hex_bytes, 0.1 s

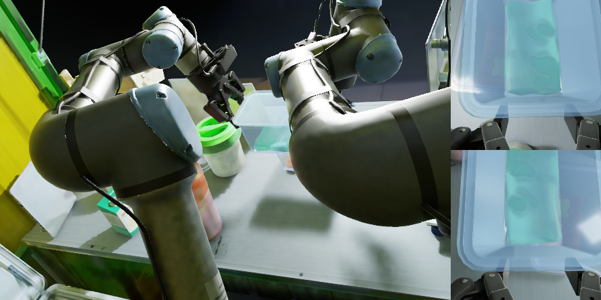R 22 650 862, -36 92 16, 41 0 91, 61. L -169 645 945, 38 91 -17, -41 0 -91, 60. Camera 866, -20 60 77, 95 32 0

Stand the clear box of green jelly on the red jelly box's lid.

7F58587FA80080080050080E7A1809800800800500
